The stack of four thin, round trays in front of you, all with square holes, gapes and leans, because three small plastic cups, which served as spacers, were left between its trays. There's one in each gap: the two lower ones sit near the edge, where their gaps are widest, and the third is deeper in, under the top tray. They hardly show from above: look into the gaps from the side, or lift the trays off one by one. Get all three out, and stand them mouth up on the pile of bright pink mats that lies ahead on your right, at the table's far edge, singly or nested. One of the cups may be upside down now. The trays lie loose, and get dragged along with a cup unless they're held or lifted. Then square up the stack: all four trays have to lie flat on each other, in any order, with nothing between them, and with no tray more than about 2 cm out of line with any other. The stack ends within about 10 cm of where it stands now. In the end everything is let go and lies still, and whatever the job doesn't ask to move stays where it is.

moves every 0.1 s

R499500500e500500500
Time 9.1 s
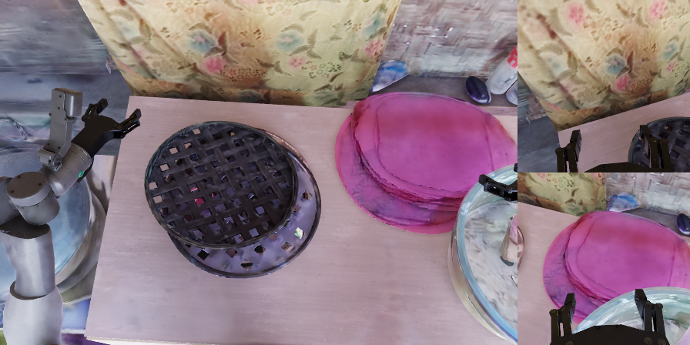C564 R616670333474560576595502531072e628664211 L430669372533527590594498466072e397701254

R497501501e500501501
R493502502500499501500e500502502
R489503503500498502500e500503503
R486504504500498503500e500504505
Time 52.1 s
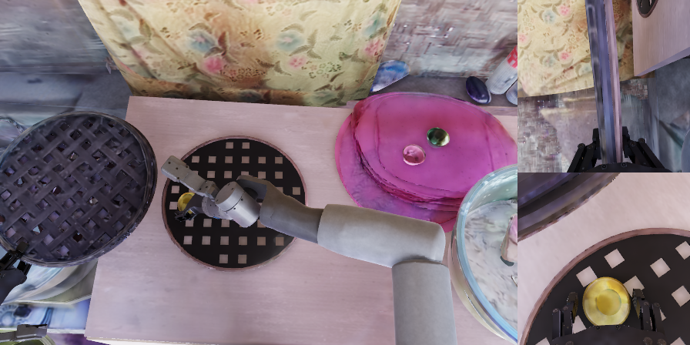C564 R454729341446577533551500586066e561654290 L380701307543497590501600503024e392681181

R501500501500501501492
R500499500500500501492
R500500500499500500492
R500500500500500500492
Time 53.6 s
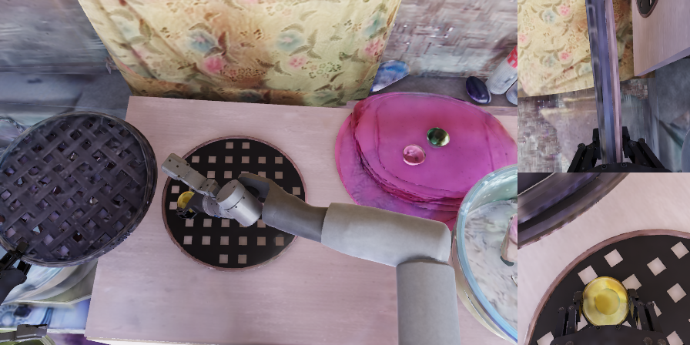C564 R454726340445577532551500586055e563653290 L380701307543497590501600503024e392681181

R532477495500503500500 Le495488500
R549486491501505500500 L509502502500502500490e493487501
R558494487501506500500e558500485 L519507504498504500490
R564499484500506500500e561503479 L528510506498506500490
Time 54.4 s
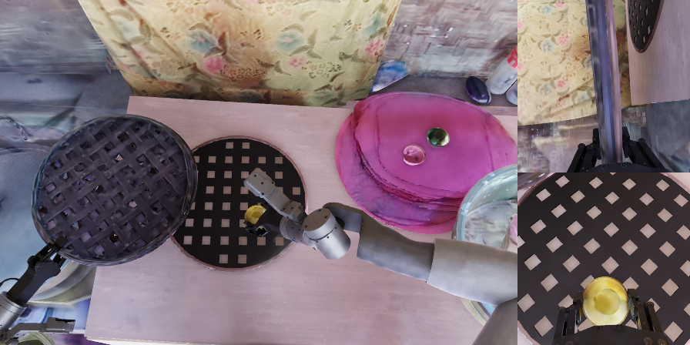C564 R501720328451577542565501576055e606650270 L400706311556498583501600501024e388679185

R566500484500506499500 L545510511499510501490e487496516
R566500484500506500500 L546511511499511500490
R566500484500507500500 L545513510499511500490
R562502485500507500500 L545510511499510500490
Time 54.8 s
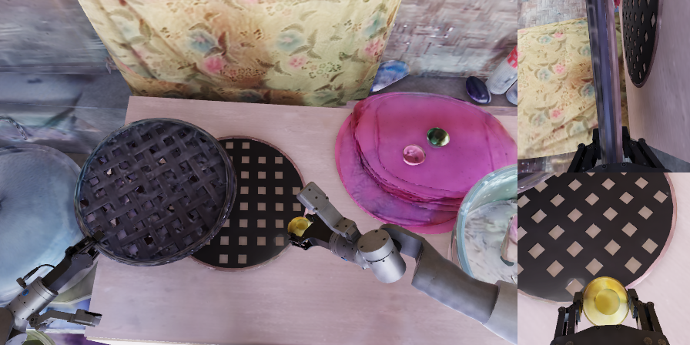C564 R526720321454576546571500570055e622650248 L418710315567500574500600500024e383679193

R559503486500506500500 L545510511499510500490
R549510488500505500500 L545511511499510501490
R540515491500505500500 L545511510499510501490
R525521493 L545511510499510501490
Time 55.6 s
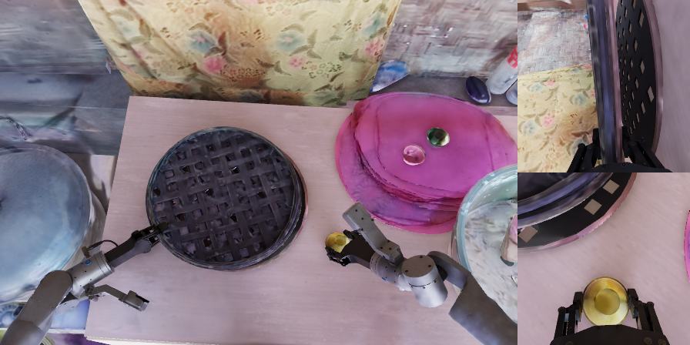C564 R547730316457576549576500565055e628653228 L449718322583504556497600497024e377681214

R503506498 L516509504499502502490
R501502500 L510510502499501503490
L508509501498500503490
L505505500
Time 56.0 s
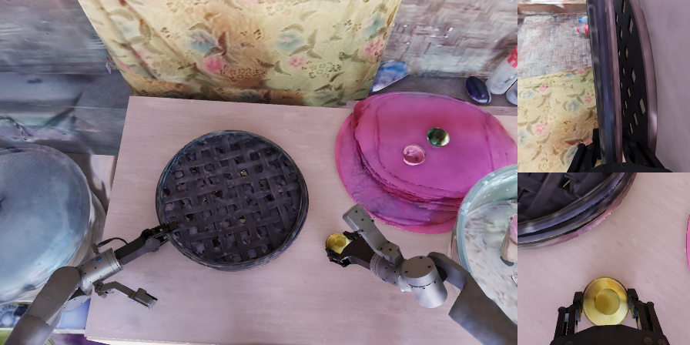C564 R547732315457576549576501565055e628653228 L454721323584508554494600495024e378683216

L502503499
L501504498
L501504498
L500503498
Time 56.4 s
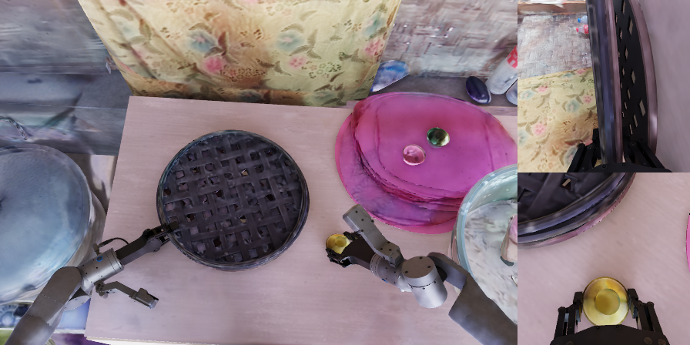C564 R548732315458576549576501565055e628653228 L454721323584508554494600495024e378683216

L500502498
hold
hold
hold
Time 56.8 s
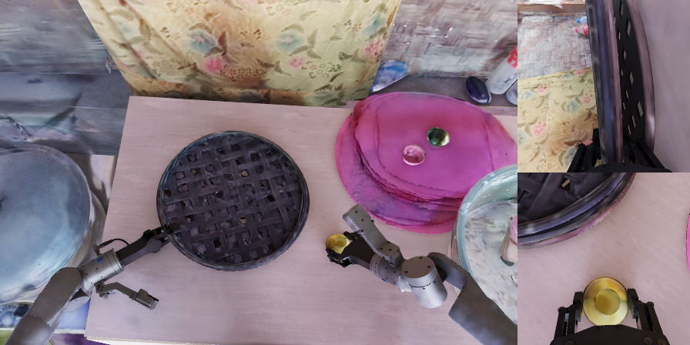C564 R548732315458576549576501565055e628653228 L454722323584509554493600494024e377682216

R500500500500500500518 L501502501495500507516
R500500500500500500518 L502504502490500514516
R503487497500500500513 L504505502486501522513
R506475493 L506506501484502525500
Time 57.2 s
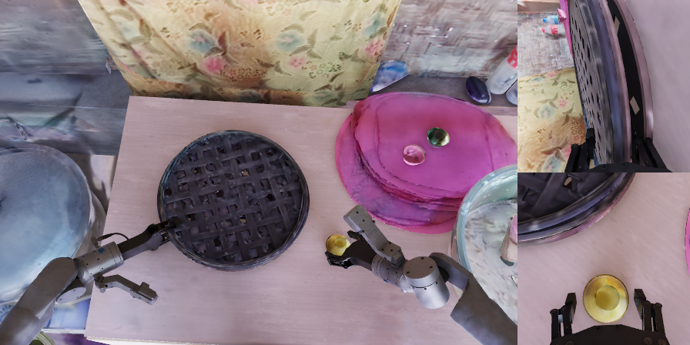C564 R549730314458577548576501565071e629653226 L455724324578536551471593479039e374672219

R513456500501502500500 L497501493491502516500
R519445507502503501500 L486498487498501505500
R526447530504507502500 L477497486
R531457546504510502500 L475494487
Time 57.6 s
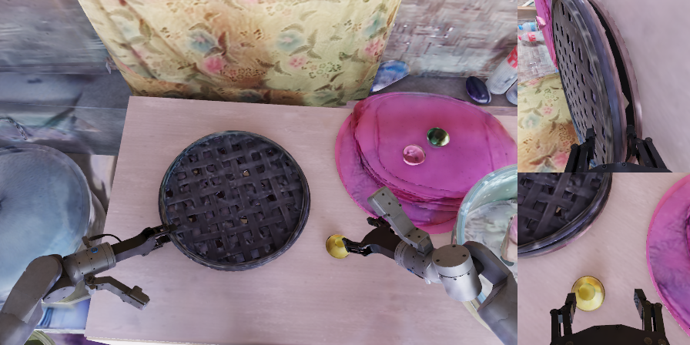C564 R557712320461576552580500560071e629652220 L450722319576544548463590476039e375673213

R533463553503510501500 L478474493500498499534
R531464553503510502500 L482458499500497497534
R531464554503511502500 L485450513503494488523
R532465553503511502500 L485453524504491480506
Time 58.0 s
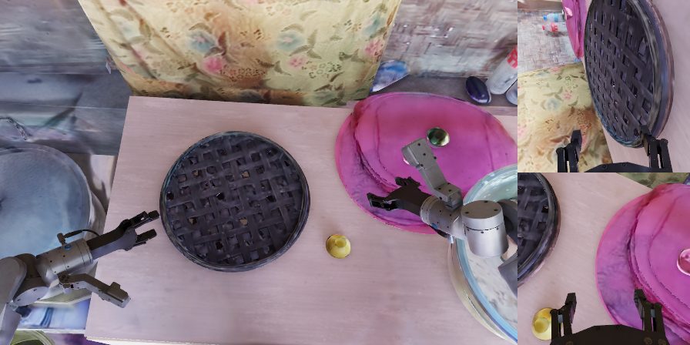C564 R571699341468573560588500547071e628649229 L444703321579532553477594476072e377675207

R530466551503510502500 L484461528504489478500
R528468548502509502500 L487467527504489479500e502511505
R521475536501507501500 L491478520502492484500e502511505
R515481526501505501500 L493485515502495488500
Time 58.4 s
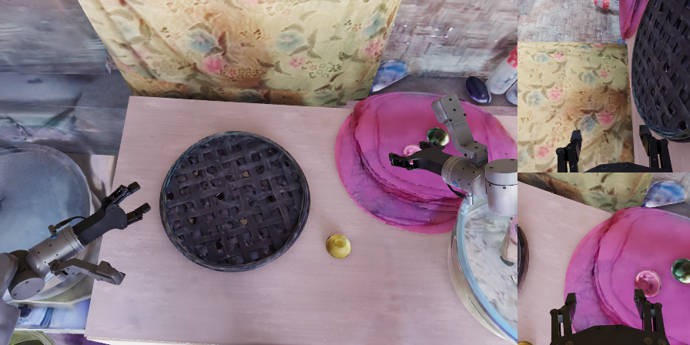C564 R582689356474572565593500537071e626646237 L441690330577509563505598479072e377678208

R506490513 L495495508501497494500
R501495504 L497503502
R498497500 L498504500
R498497500 L499504500
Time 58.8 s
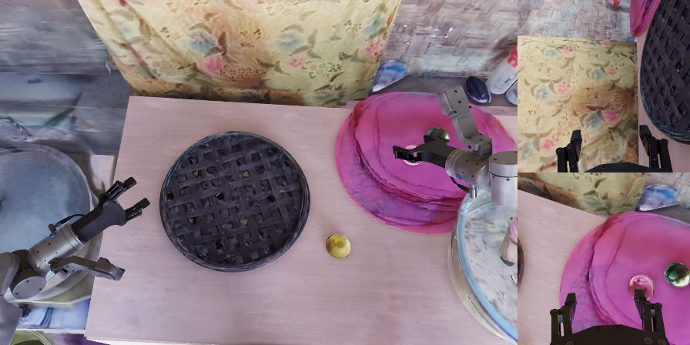C564 R584687359475571566594500535071e625645240 L440688332576504565511598481072e377679209

R498497500 L499504500
R498497499 L499504500
R499498500 L499503500
L499503500
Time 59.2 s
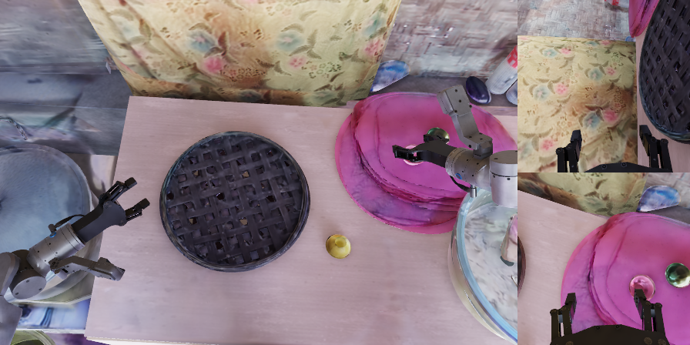C564 R584687359475571566593500536071e625645240 L440689332576504565511597481072e377679209

L499502500
hold
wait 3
L500499501500500499500e500500501
L500494504500499496500e500502502
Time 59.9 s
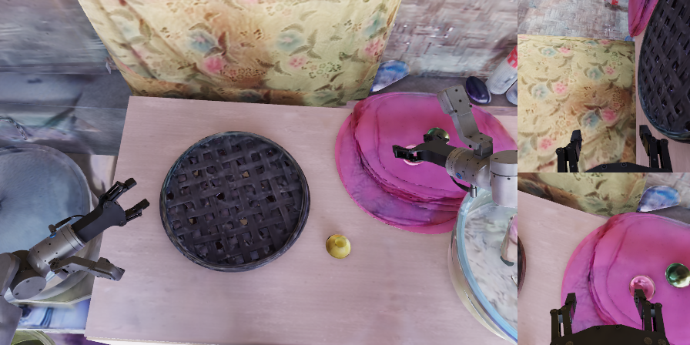C564 R584687359475571566593500536071e625645240 L440689332576504565512597480072e378679209

L499486508501497491500e502506502
L498480512501495486500e503511503
L497476515501493481500e505515504
L496472518501492477500e506518507
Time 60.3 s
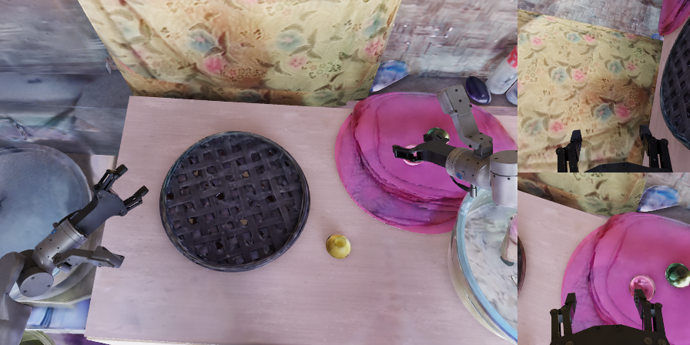C564 R584687359475571566593500536071e625645240 L438681338568488572536592482072e379684211

L495470520500492474500e507520510
L494471522499492471500e508522513
L495473524498493469500e510524517
L498478527496494467500e511526522
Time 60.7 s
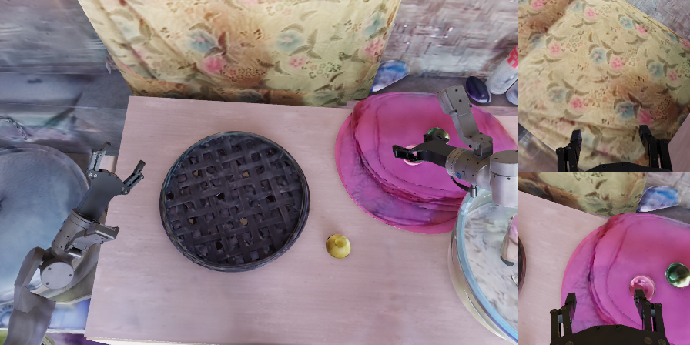C564 R584687359475571566593500536071e625645240 L434671348549466581573567484072e383693216

L503483529494496466500e513525527
L512490530492498467500e514524531
L524496531489501468500e515522536
L539501531486504469500e517519540
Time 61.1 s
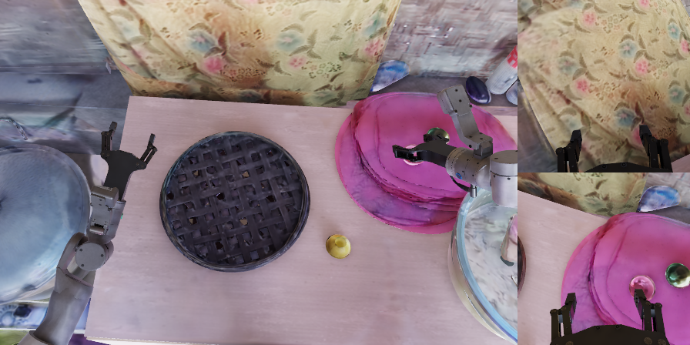C564 R584687359475571566593500536071e625645240 L439670361528463589595522479072e389702228

L556503528484508472500e518515545
L573505523483512476500e519510548
L589506515481515481500e519505551
L602506504480518487500e520499552
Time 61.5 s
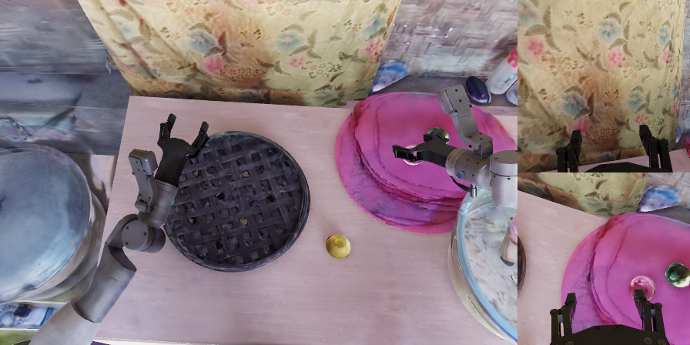C564 R584687359475571566593500536071e625645240 L469676368534482592591483463072e397705247

L610505490481521493500e520493553
L612506477482523499500e520487552
L609509464484524505500e521481550
L601512452486524510500e520476548
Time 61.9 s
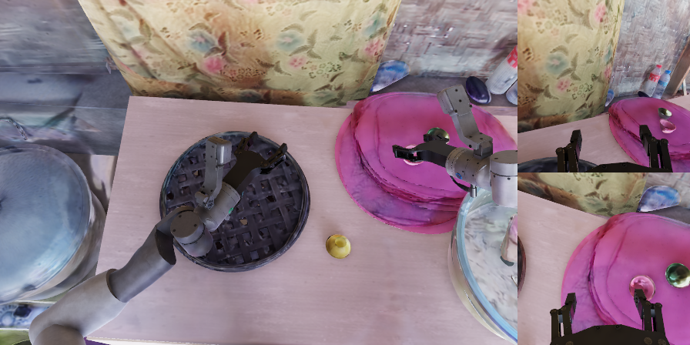C564 R584687359475571566593500536071e625645240 L513683356561508579577470443072e406700266

L589518444487523514500e520472544
L574523440490522518500e519469540
L558527439493520520500e518467535
L541530442495518521500e517466531
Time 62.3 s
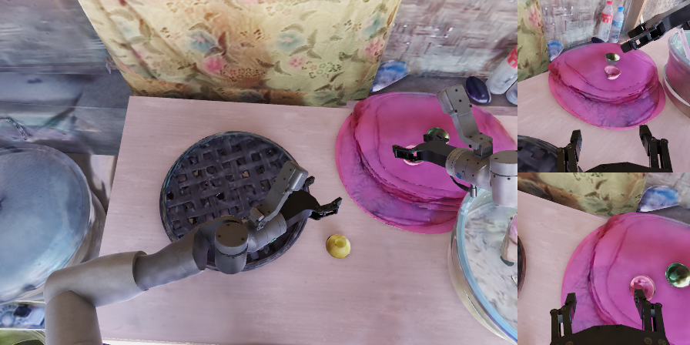C564 R584687359475571566593500536071e625645240 L540695331575537554564478426072e414689281

L526532447496517522500e515466526
L514531456498514522500e514467521
L505528465500511520500e513470517
L499524471501510517500e510474513
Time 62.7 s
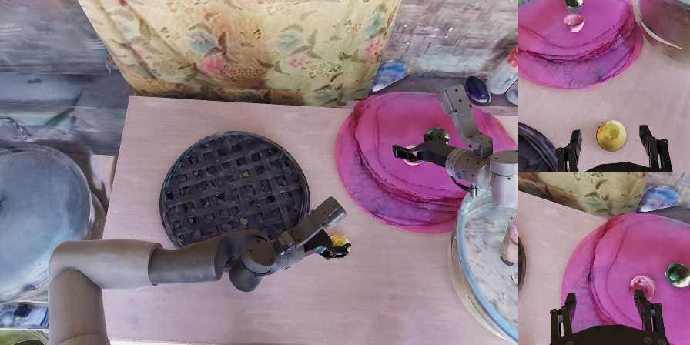C564 R584687359475571566593500536071e625645240 L545707315571558540555491417072e419678289

L495519479501507514500e507479509
L495514486501505510500e505484506
L497507492501503506500e503490504
L499502497e501495502
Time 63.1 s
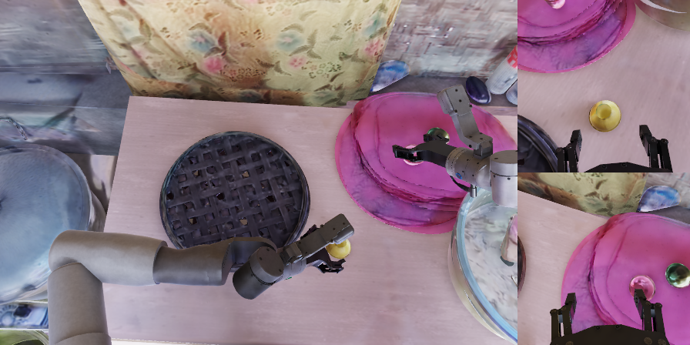C564 R584687359475571566593500536071e625645240 L543713309564568535549499413072e422672291

hold
hold
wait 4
L504508503
L508517507
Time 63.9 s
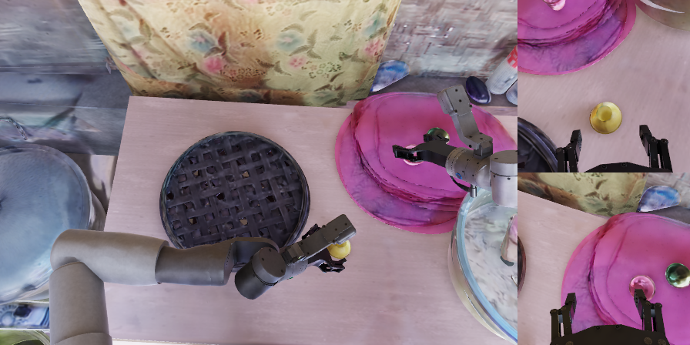C564 R584687359475571566593500536071e625645240 L544714310564568536548501412072e423672292

L511528510
L514533512
L515535511
L514534509
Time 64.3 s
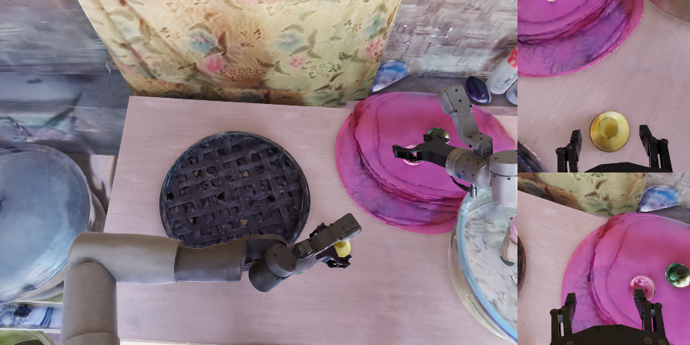C564 R584687359475571566593500536071e625645240 L549725314564568536548501412072e428676292

L511527506
L508521504
L504511502499500500495
L501505501499500500495
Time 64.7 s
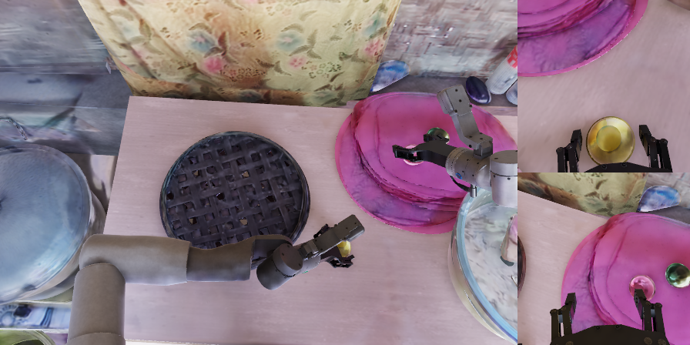C564 R584687359475571566593500536071e625645240 L553733315564568535548500412070e431679292

L500502501500500500492
L500501500500500500492
L500501499500500500492
L500501499499500500492
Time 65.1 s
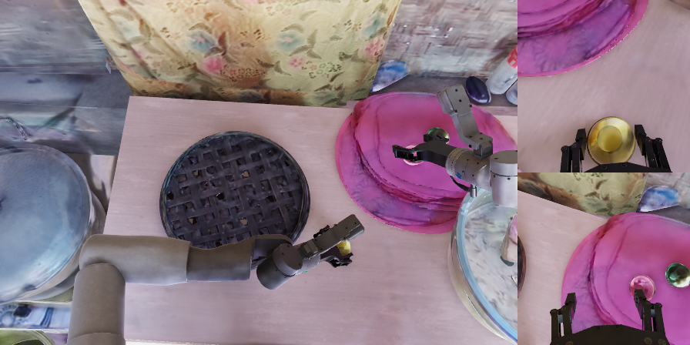C564 R583687359475571566593500536071e625645240 L552733316564568535548500412059e431679292

L500501500499500500492
L500500500500500500492
L500499501500500500492
L500499500500500499492
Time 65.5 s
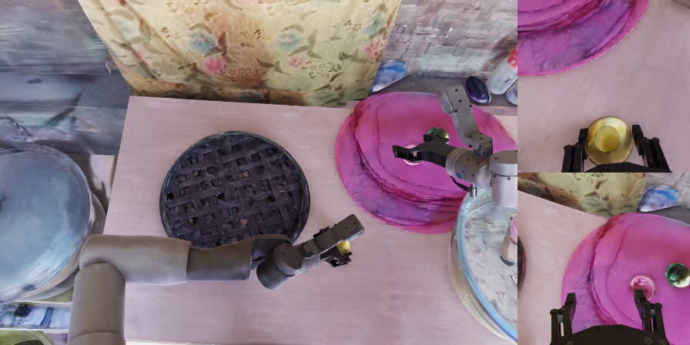C564 R583687359475571566593500536071e625645240 L552733316564569535548500412054e431679292

L501500500500500499495
L500500500500500500506
hold
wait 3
L500486501
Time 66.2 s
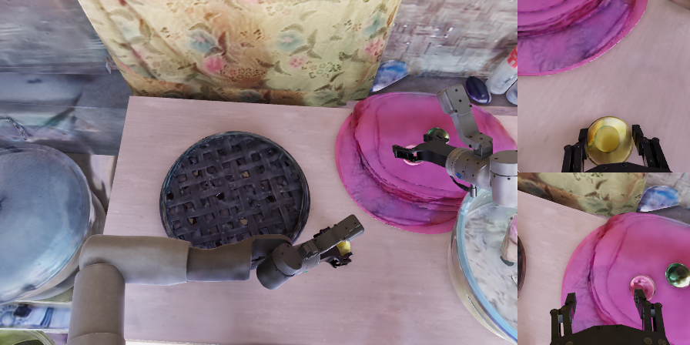C564 R583687359475571566593500536071e625645240 L552733315564569535548499412054e431678292

L500473501
R493497499499498505500 L499451502502500498500
R485494499497497511500 L496439504503500497500
R477489501495495518500 L487433511508502492500
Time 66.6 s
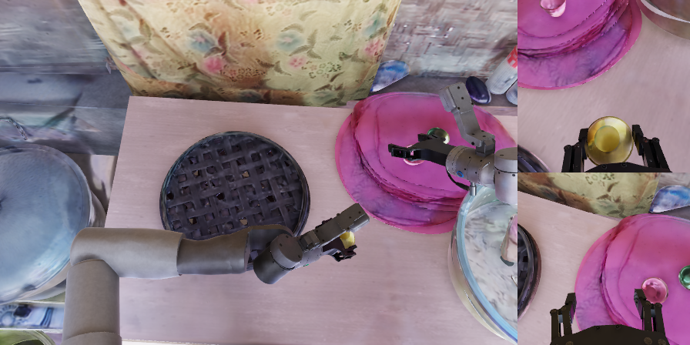C564 R580685359467570564592508538071e625645240 L552717316565568535548499412054e430673293

R471486502493493523500 L479434517513503488500
R468484502492493525500 L467444523517503484500
R467484502492493526500 L462451525519505480500
R467485502492492526500 L456462526519505480500
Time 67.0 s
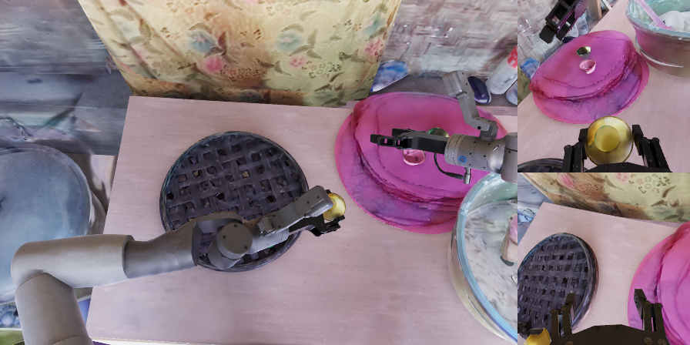C564 R564677359433555550574549546071e622645248 L540689326583535544543511410054e407669284

R467486502491492526500 L455466526519504480500
R467486502491492526500 L455469526519504480500
R466487502491492526500 L455470527518504480500
R466487502491492527500 L454470530518504481500
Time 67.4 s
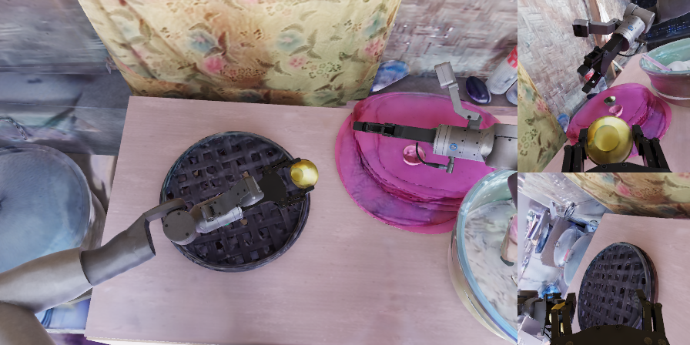C564 R550669360411528535543577547071e617648257 L523673337591494540541523412054e392672272

R466488501491492527500 L455468531519503480500
R465488501491492526500e480512525 L455467532520503480500
R464488501491491526500e478514525 L455468531519504480500
R460489500491491525500 L459469529518503481500
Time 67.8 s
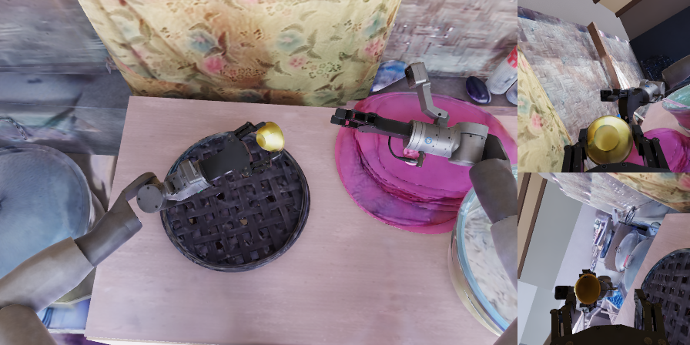C564 R535661361403493522503591541071e609653267 L506657348586457527543534417054e394676272

R457488499490492526500 L462471528517503482500
R450486496492493521500 L471478522513503486500
R445487494495495515500 L478484519510501490500
R455489492498497508500e488517507 L489493510505500495500
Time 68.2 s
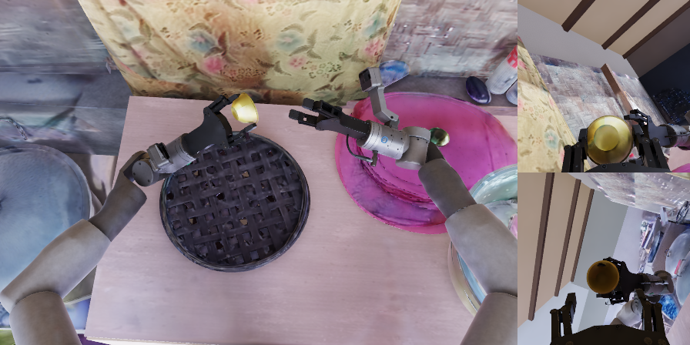C564 R515655360406469516475591532071e601660274 L495648356577438515547540421054e402681277

R466494492499498502500e494516502 L496499504
R486497496 Le502508497
R495498497 Le502508497
hold
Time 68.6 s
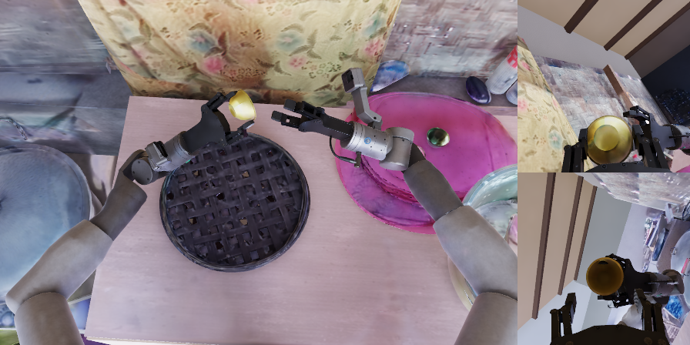C564 R509653358406468515473591531071e600663275 L495648356576437515548540422054e403683277

hold
hold
hold
hold
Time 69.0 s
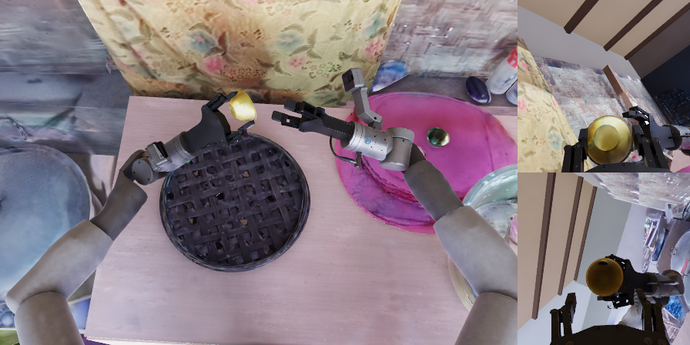C564 R509653358407468515474591531071e600663275 L495648356576437515548540422054e403683277

hold
hold
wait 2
R491498500
R481495500
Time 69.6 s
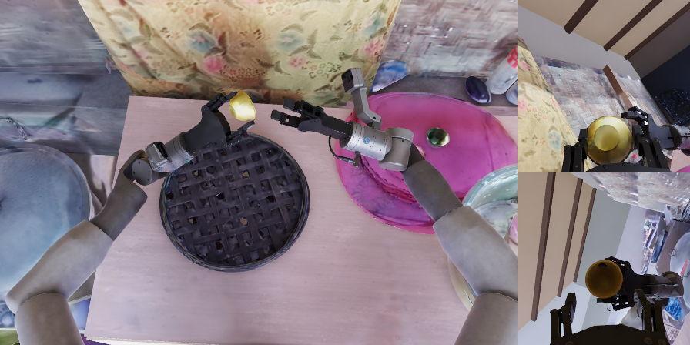C564 R507653359407468516474591531071e599664275 L495648356576437515548540422054e403683277

R472492498
R470490497e488512506
R473491497e488516504
R476493497
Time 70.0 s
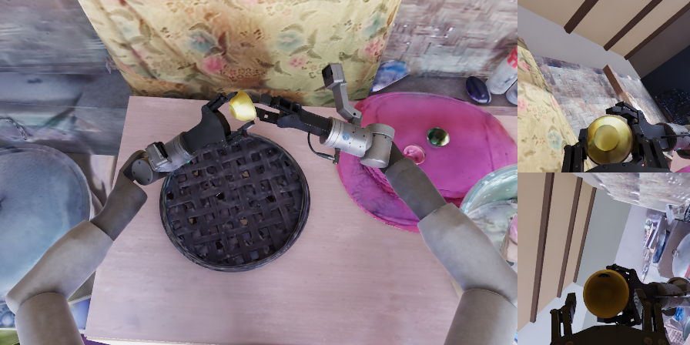C564 R498650359407468516474591531071e596667277 L495648356576437515548540422054e403683277

R480496497
R482496496
R490497497500500500494e494512500
R495497498500499500494e496512499
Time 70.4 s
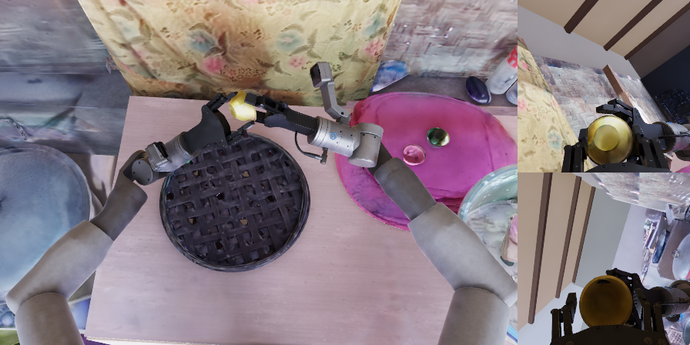C564 R491649358406468515474591531068e593669278 L495648356576437515548540421054e403683277

R500499499500499501488
R499501500500500500488
R499501499500500500488
R499500499500500500488
